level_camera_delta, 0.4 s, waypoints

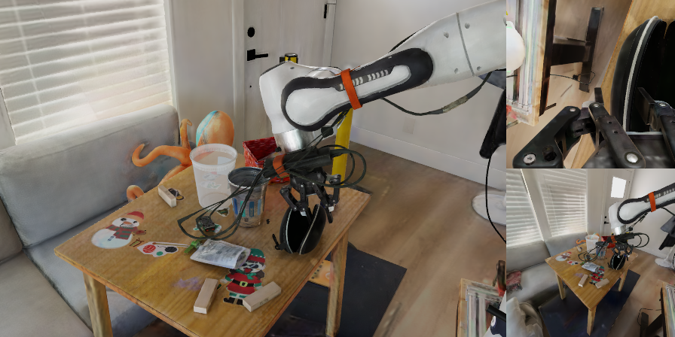R 152 565 779, 32 91 -26, -90 38 23, 41. Camera 620, 0 49 87, 100 0 0

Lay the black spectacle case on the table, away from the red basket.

R479425519500501500540
